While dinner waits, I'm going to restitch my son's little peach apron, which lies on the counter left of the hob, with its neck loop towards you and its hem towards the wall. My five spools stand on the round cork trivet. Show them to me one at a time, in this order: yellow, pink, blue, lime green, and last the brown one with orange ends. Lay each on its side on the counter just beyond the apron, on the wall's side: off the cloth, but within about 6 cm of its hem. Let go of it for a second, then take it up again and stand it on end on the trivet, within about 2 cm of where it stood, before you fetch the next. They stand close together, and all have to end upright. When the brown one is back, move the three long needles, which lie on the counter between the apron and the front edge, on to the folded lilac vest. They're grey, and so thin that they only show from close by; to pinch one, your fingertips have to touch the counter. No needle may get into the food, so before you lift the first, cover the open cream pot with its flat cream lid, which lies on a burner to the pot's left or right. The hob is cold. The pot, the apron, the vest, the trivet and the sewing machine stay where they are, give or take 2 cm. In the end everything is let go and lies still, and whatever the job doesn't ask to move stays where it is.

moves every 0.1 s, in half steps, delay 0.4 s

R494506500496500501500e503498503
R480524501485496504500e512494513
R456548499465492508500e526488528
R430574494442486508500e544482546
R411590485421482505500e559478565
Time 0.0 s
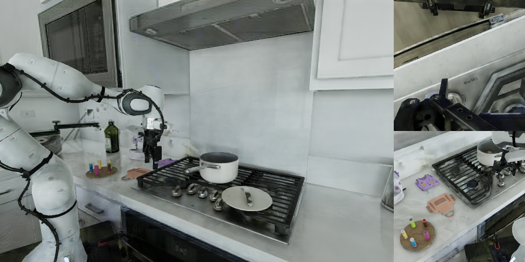C509 R453576462491600497444497583087e360491398

R402594475404474497500e572478582
R401586463391466486500e581480600
R410568458386456471500e585486614
R424546465388446456500e586494626
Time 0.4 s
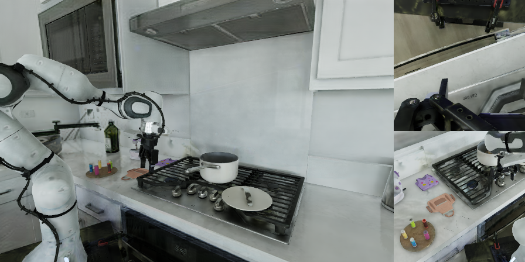C509 R444585461488596476438512578087e364490402

R439524483397432441500e582504633
R452506513412416429500e575514639
R455494548433402423500e567524641
R446488583458392420500e558534638
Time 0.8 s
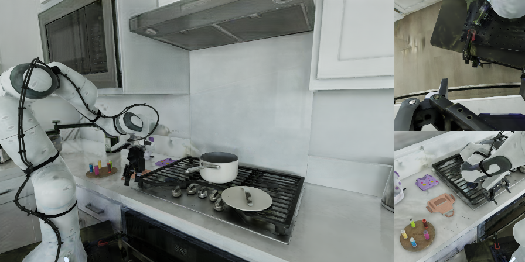C509 R428597455507569428429554545087e373488415

R430486610482384426500e548540630
R409488629506382438500e541546621
R389492632525384454500e536548610
R375492625535394470500e531548599
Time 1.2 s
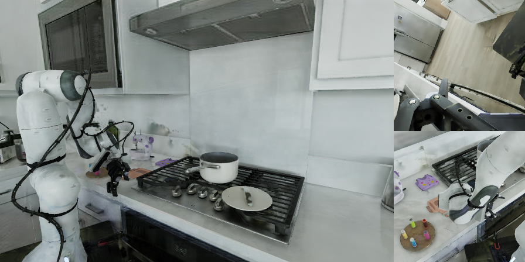C509 R420597457561525425449585486087e381490432

R372494607541406483500e526546588
R379494587542422495500e523544577
R399494565537440500500e521538563
R432496541528460503500e518530545
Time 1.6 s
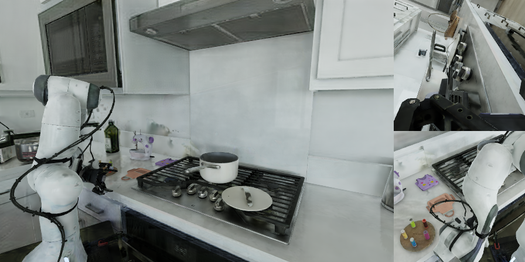C509 R405595476597504475489595472087e385494447

R465498524517478502500e515520531
R487498512509490502500
R498498507506496500500
R502494506
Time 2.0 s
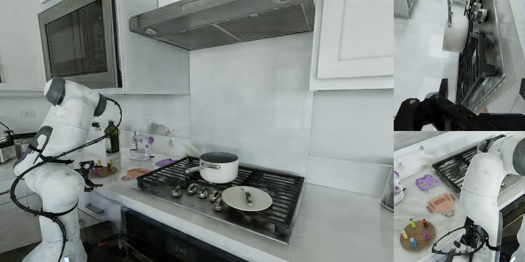C509 R388593487599503512498599487087e386499455

R504494505
R504492505
R503494503
R502496501
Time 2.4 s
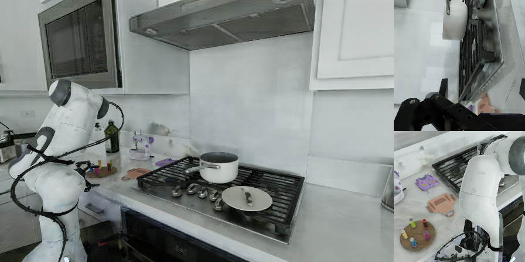C509 R386594488599504516497599490087e387500458

hold
hold
R488492524506500513460
R472484549513498525460
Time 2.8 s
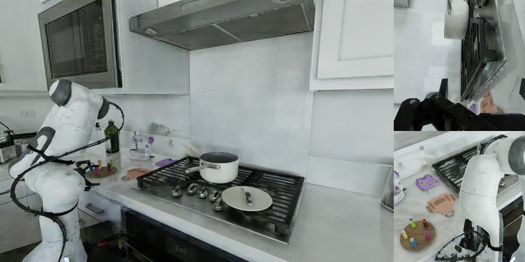C509 R386593489599503516498600491087e387501458

R459478569519498538460
R452478582521500548468
R449478588522498550477
R448480591521498552486
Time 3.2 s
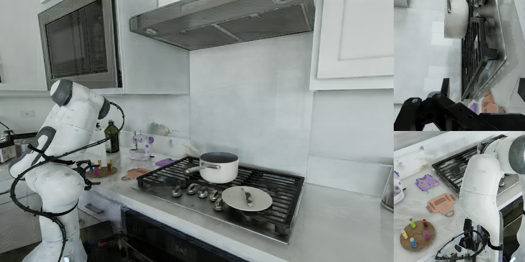C509 R385592491598506518495600495075e390500456

R446484589521496552495
R443486588519496555500
R441490589520494557500
R439492589522494556500
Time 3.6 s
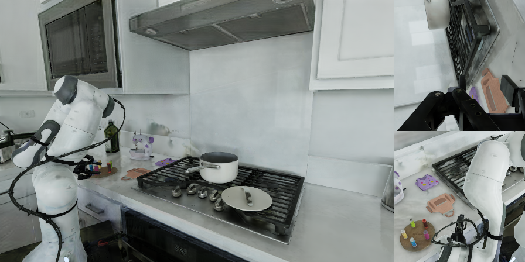C509 R379588502594525521473596509042e398499451

R439494587522494558500
R436496586522494558500
R434498586522494558500
R432498587523494556500
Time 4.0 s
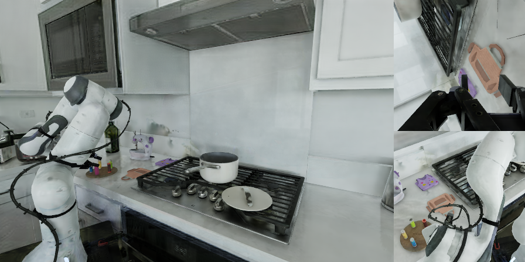C509 R372584515585544528450584519042e408501450

R431502587523494556500
R429502588523494556500
R426508586523494556500
R426512586523492554500
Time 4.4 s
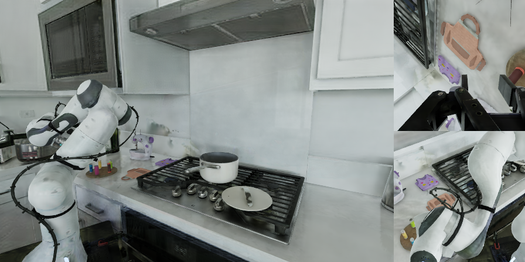C509 R365582528570561537429564528042e418505450

R444514561515494539500
R446524554512494536500
R447530550511494534500
R446530552513494532500
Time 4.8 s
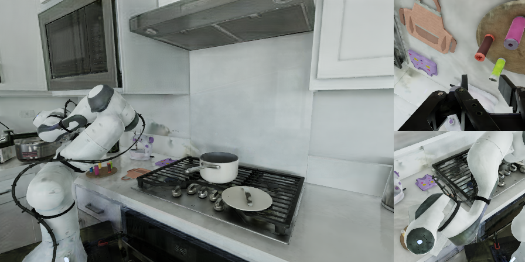C509 R357581541552571548415539535042e425511452

R457526539509494525500
R463530531508494521500
R463530525507494519500
R466532522507494517500
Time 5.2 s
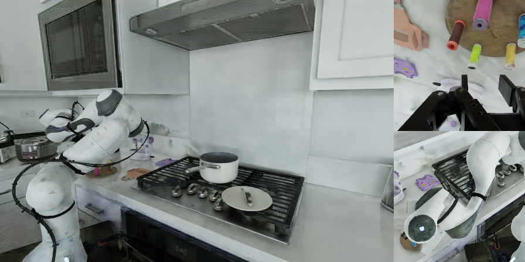C509 R352583548539574554409521536042e429516453

R467534515504494515500
R470534512504494514500
R470532510503494512500
R472532510505494511500
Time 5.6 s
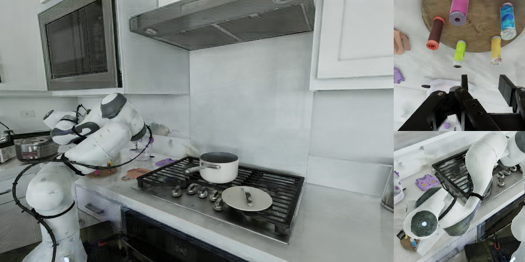C509 R349585552532575558408510537042e432520455

R472530510505492511500
R475526507502494508500
R480522503500494506500
R482518501499494502500
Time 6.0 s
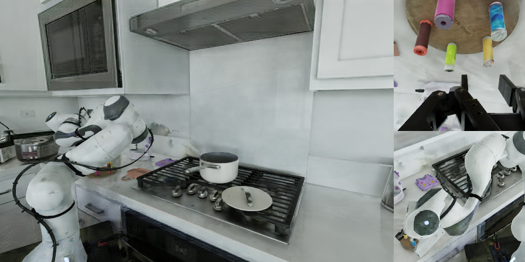C509 R347587554527575560407504537042e433522455

R482516501501494502500
R482516501500494500500
R484516500500494500500
R487514499
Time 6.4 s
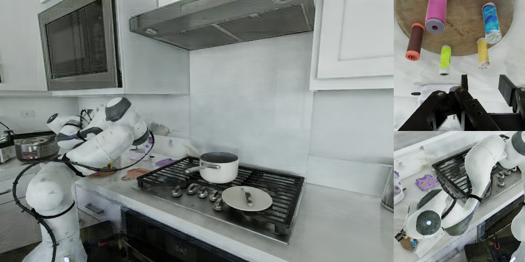C509 R346588555524575561407500536042e434523456

R490508501
R494502502
R497498503
R499496502
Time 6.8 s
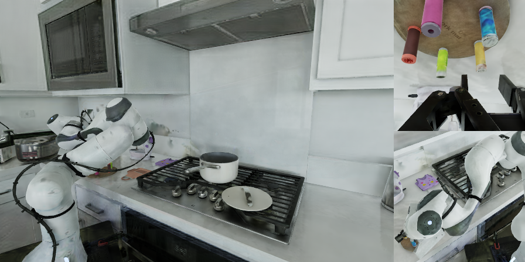C509 R345590555522575562406499534042e435524456

R501496504
R501496504
R501498504
hold
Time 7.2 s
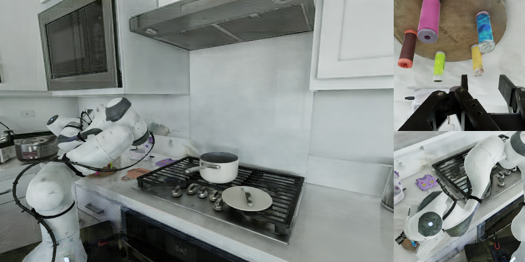C509 R344591555522575562406500533042e434523456

hold
hold
hold
hold
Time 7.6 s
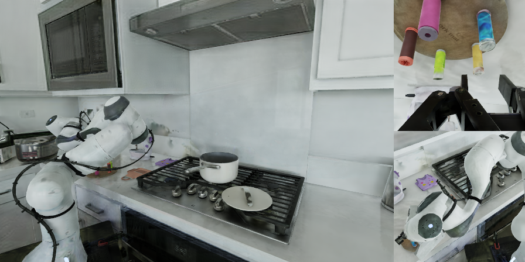C509 R344590555523574563406501534042e433522456

hold
hold
R503524510
R506542521
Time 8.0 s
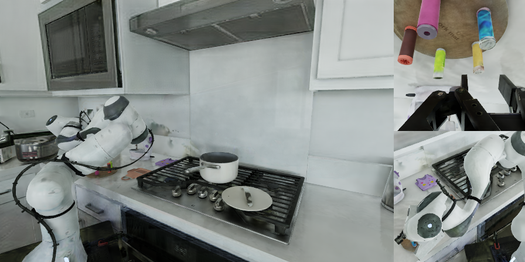C509 R344590555523574563406500534042e433522456

R505552528
R506548529
R503538526
R501528525
R499522521
R498518517501498502500
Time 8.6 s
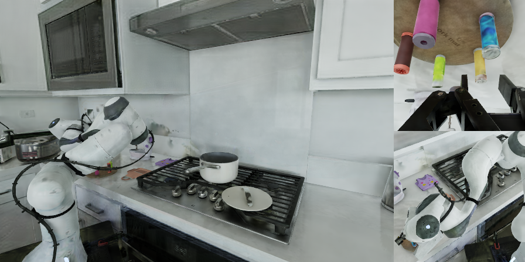C509 R345597558523575561406501535042e432523458

R498518515
R496514509
R496514509
R494516510
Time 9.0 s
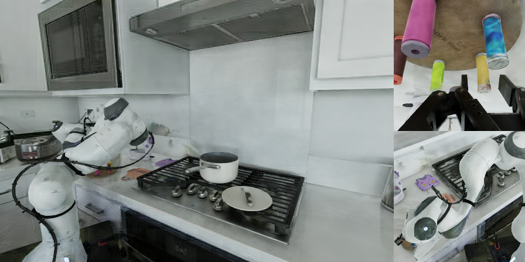C509 R346601561524575562406501535042e431524460

R494516510
R494514508
R493510504
R492508500
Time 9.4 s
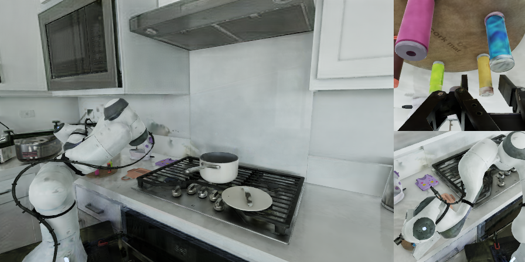C509 R347602563524575561406501535042e431525461

R489506499
R491508498
R493508498
R497506497
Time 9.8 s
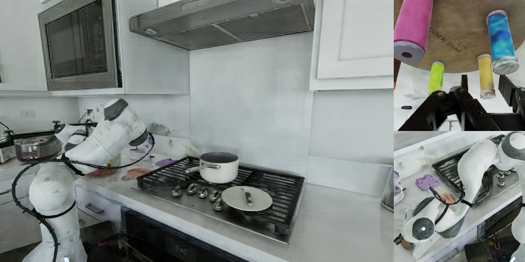C509 R348603564524575562406501535042e431525461

R499502496
hold
R503498497
R503498497
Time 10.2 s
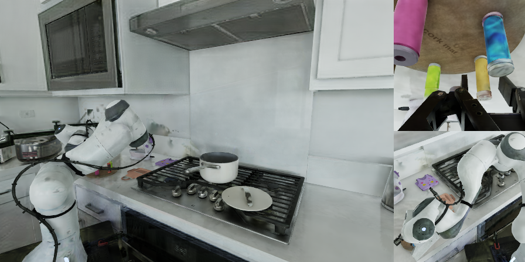C509 R346604564522575562406500534042e431527462

R503498497
R503498497
R504496499
R506496498
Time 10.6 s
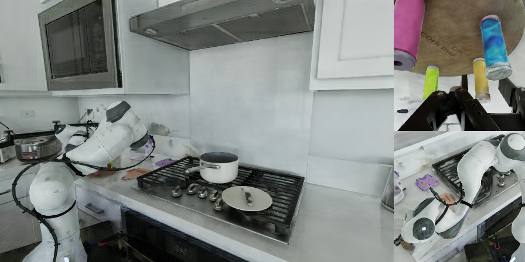C509 R346604564522576562406499534042e432528462

R506496498
R506496498499498498460
R504496499500498500460
R504496499500500500462
R504498499500500500471
R502500499500500500480
R500500500500500500486
R500500500500500500486
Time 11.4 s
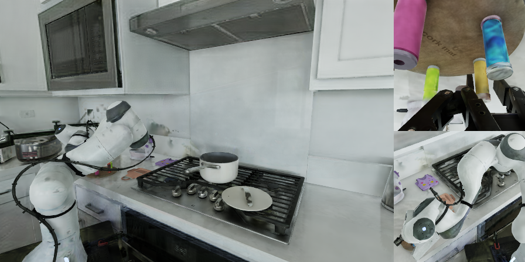C509 R346604564522576562406500533020e432527462

R500500500500500500486
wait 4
R500490500498498499490
R500480500
R502454499492492492490
R506432498484488488490
R518408499478484481490
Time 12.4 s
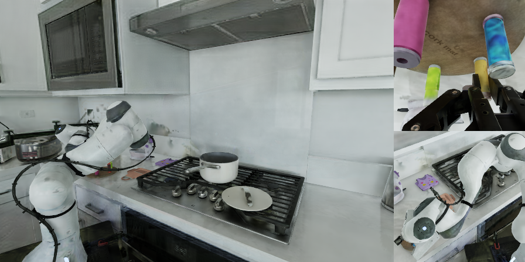C509 R346604564522575562406500533015e432527462

R530392502476482480490
R555408504475480478490
R576432506473480476490
R570462506478486481490
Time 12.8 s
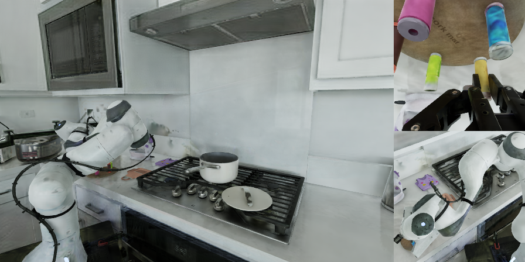C509 R347596563522577560404506527015e433526460

R578488506476486482490
R582504503476484480490
R571508501479486483490
R577512502474482482490
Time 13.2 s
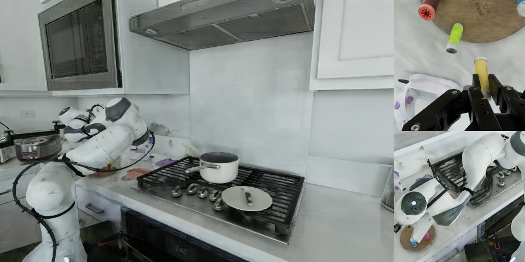C509 R355583564524581554403519515015e435523455

R582516505472480481490
R568514504475484484490
R572518507472482483490
R578522506469478479490
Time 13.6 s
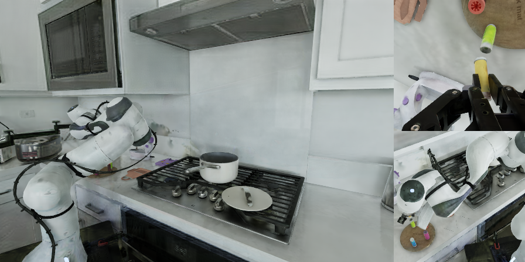C509 R366584564528582549405530505015e438523452

R561520504473482485490
R570522506469480484490
R576524504466478480490
R559518505471484485490
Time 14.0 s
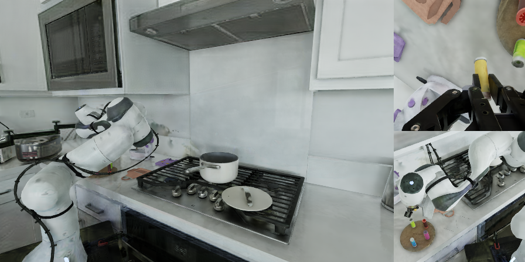C509 R378586564533584543409540491015e439524449

R566520505466484489490
R571522503458484489490
R584526504451482486490
R589526509446482486490
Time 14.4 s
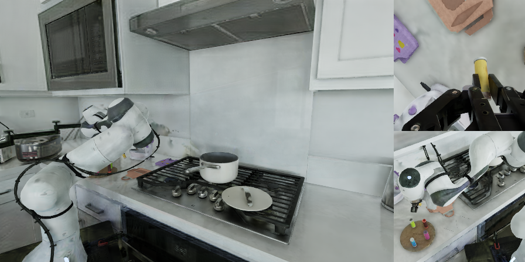C509 R388589565538585536416548475015e440524449

R584528510444480486490
R579528510444480486490
R575528511444480486490
R575528509444480484490
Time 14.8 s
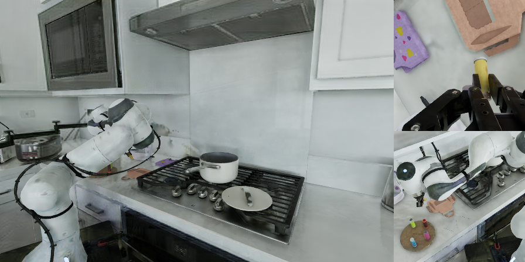C509 R401592564542588522422547458015e440525450

R572530507444480484490
R572530505444480484490
R568534504444480484490
R564536505446480484490
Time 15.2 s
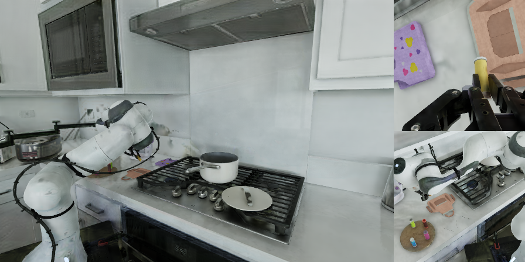C509 R413596565548588505432540439015e437527456

R543526507459486488490
R537528507464488489490
R533528508466488489490
R533532506466488489490
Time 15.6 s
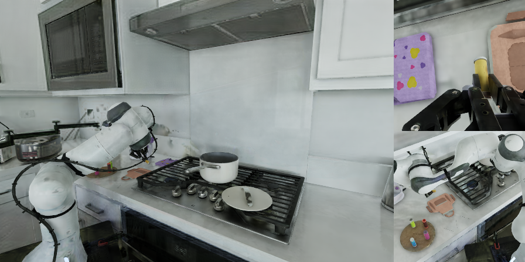C509 R424601564555583488443527423015e432529463

R522532506473490491490
R514534506473490491490
R508536506473490493490
R506538507471492493490
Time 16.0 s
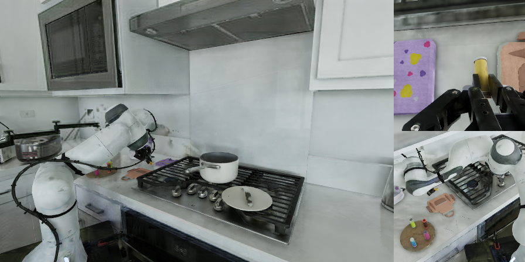C509 R430604565561577479449517415015e428531468

R504540505471492493490
R502538506476494494490
R500540506480496495490
R497542505482496496490
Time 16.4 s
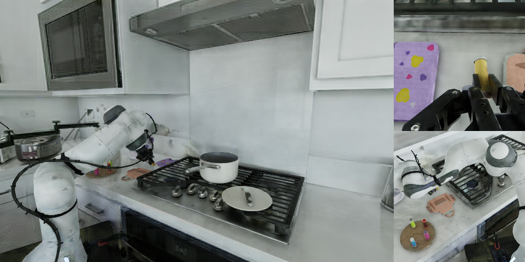C509 R433606565565571475455510411015e425532472

R497538505487498497490
R497532503489500499490
R497528503492500500490
R497524503492500500490
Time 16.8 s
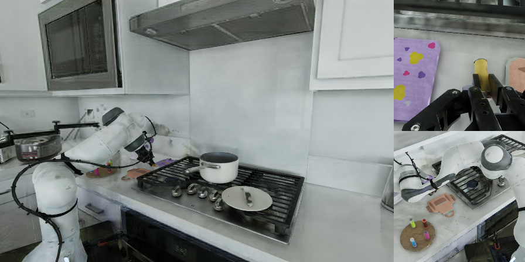C509 R433608565568567471458504409015e422535475

R494524502492500500490
R494526502494500500490
R494524502
R495518504
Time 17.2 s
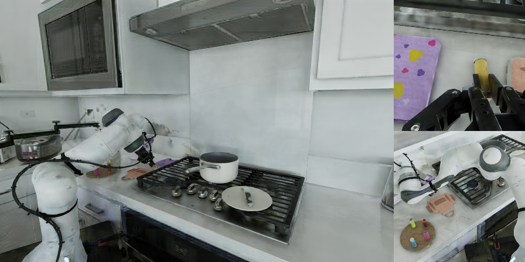C509 R434609565569567471459502409015e421536476

R499510502
hold
hold
hold
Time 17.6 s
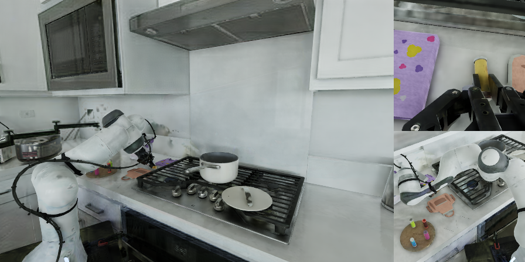C509 R433612565569566469459500409015e421537477

hold
hold
hold
R499500498500500500524
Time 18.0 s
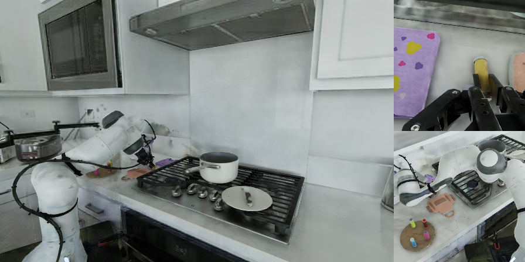C509 R433612565569565468458500409015e420538478

R499500498500500500524
R499500498500500500523
R499500498501500502514
R499500498501500502506
hold
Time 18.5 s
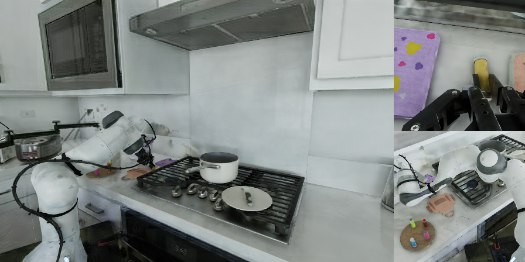C509 R433612565569565468458500409024e420538478

hold
hold
hold
hold
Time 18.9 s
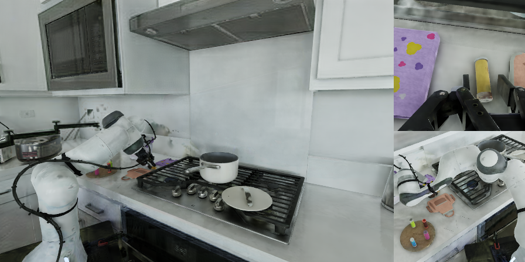C509 R433612565569565468458500409039e420538478

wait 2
R498504499
R498510499
R498512501
R500512500
R500510500
R500508500
R500508500
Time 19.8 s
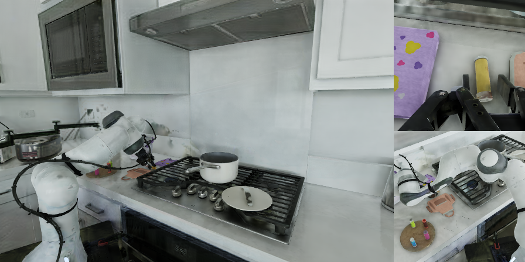C509 R433613565568566469459499409039e420538478

R500506500
R500506500
R500506500
R500506500
R500506500
R500506500
R500506500
R500506500
R500506500
R500506500
R500506500
R500506500
R502506499
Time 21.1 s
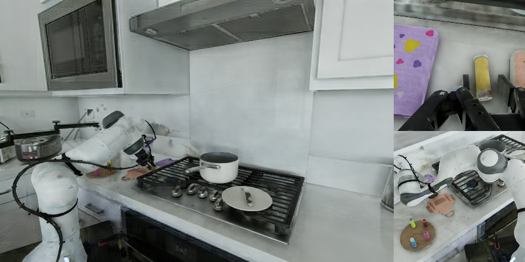C509 R433613565568566469458500409039e421538478

R502506499499500498462
R502506499499500498462
R500506500498500499465
R499508498498500501474
R498508499498500501483
